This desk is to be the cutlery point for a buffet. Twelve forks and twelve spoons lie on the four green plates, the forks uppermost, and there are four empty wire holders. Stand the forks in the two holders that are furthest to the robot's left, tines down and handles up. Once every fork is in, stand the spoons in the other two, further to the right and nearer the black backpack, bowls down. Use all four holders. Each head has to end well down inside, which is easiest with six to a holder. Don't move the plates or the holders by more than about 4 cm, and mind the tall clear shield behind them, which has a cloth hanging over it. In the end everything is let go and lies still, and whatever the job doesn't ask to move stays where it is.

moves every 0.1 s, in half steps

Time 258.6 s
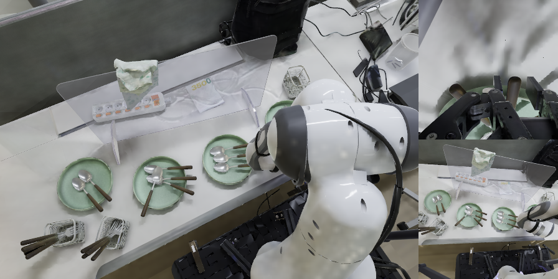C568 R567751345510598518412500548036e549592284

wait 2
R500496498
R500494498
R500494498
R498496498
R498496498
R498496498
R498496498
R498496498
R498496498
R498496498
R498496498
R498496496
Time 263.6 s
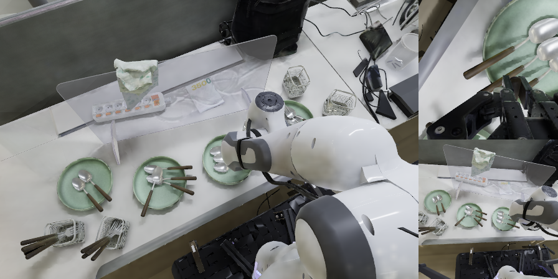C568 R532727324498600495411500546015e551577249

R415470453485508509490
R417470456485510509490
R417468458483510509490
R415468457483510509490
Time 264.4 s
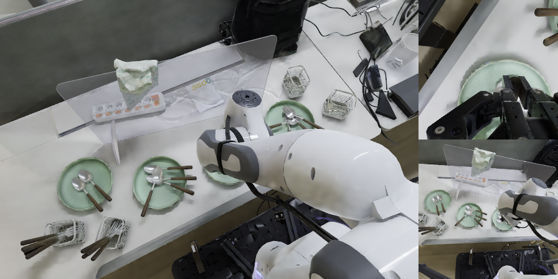C568 R509719308488597479412499547015e553576242

R412464467481508507490
R412466465481508507490
R414466465481508507490
R412466465481508507490
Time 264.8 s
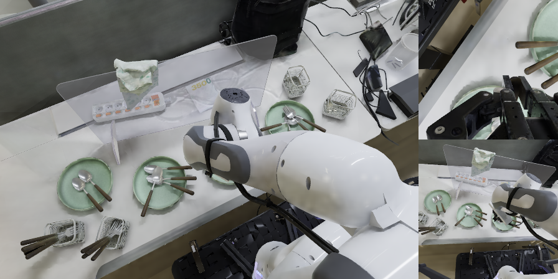C568 R498714302483594471412499548015e552576241

R410466465481508507490
R412466467481508507490
R412466465481508507490
R410466465480508504490
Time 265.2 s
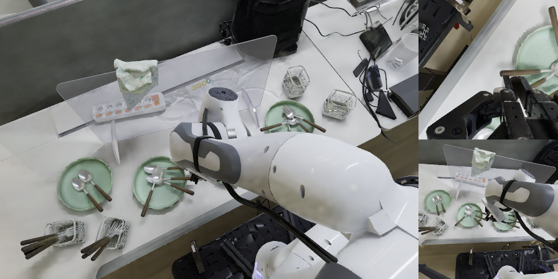C568 R486710295477590463412498548015e551576240

R412468465480508504490
R410470465480508504490
R408472467480508504490
R412476469480508502490
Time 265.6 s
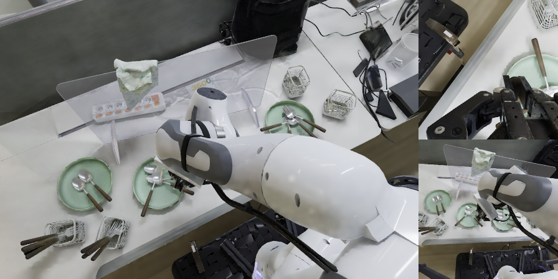C568 R476704288472586457413497549015e551576240

R410478469478508502490
R408478469478508502490
R408482469478506502490
R406482469478506502490
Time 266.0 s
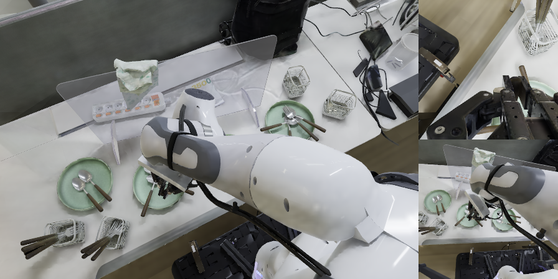C568 R463699281467579449414496550015e548576241

R404482469476506502490
R406482471476506502490
R404482471476506502490
R402484469476506502490
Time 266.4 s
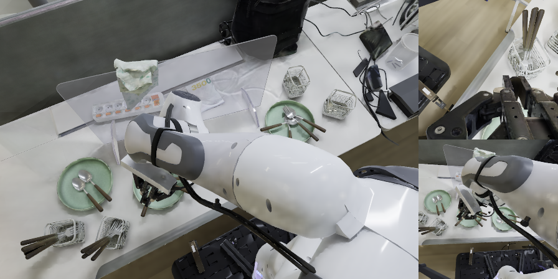C568 R453695275463573442414496551015e545576242

R404484469476506502490
R402484469476506502490
R402484469476504502490
R404486469476504502490
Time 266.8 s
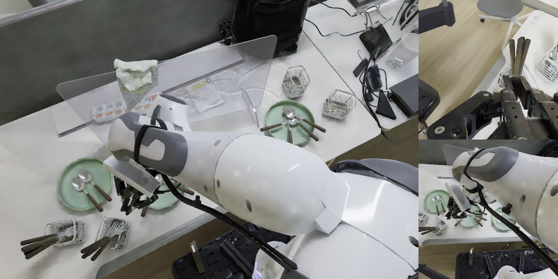C568 R441690268458564436414496552015e540577244

R402488467476504502490
R400490464476504502490
R402492467476504502490
R404496465478504502490
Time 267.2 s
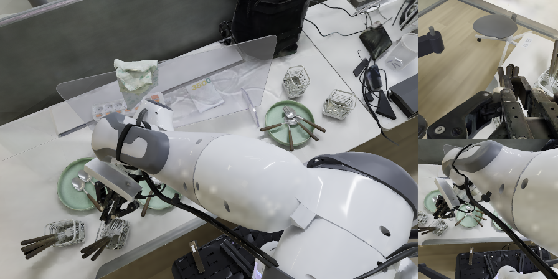C568 R428685261454554430415496552015e535579247

R412500467478504500490
R422504470482502499490
R432508475484502499490
R443510484486502497490
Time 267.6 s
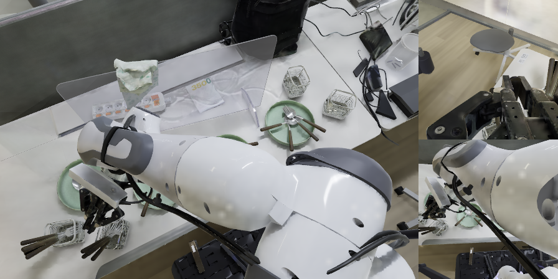C568 R419683255452548427415496553015e530580248

R451512486488502497490
R457514489490502495490
R461514491490502495490
R463516491492502495490
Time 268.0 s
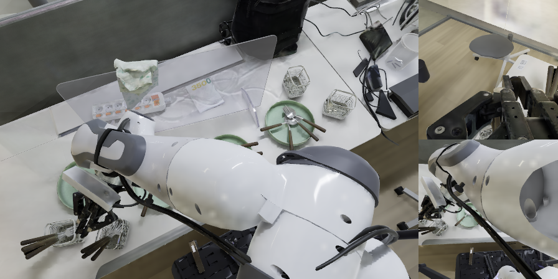C568 R415683253452546425415497553015e528581249

R466516493492502495490
R469518492492502495490
R469520492494504494490
R470522494494502494490
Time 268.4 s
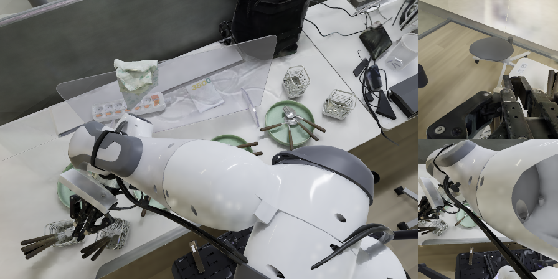C568 R414683251452544425415497553015e527581249

R472522498494502494490
R474522502496504494490
R475520506496504494490
R477520506496504494490
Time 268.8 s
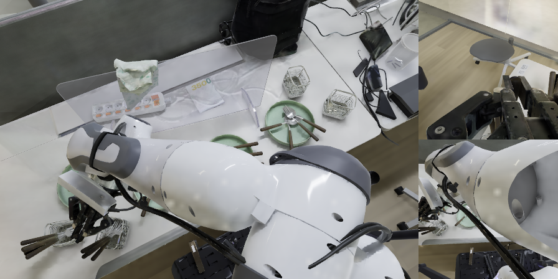C568 R413683250452544424415497553015e526582249

R477520506496504494490
R477520506496504494490
R479518506498504494490
R484516505498502494490
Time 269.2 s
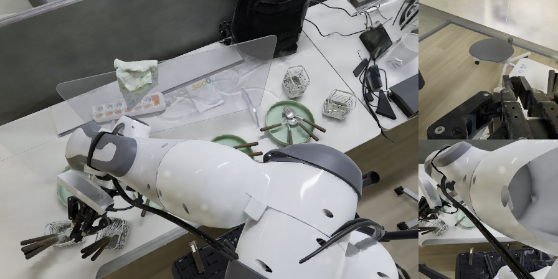C568 R411685250452544424415499553015e524582250

R490508503
R496502502
hold
R506496502
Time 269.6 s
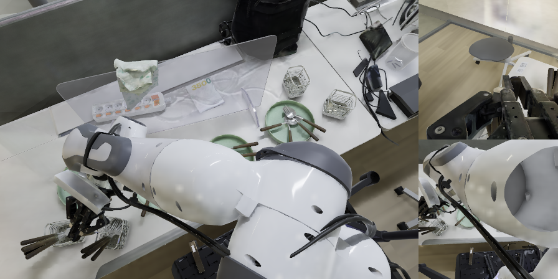C568 R410686250452544424416501554015e523583251

R506496500
R508496501
R508496501
R508496501
R508496499
R506496498
R506496496
R506498496
R506500496
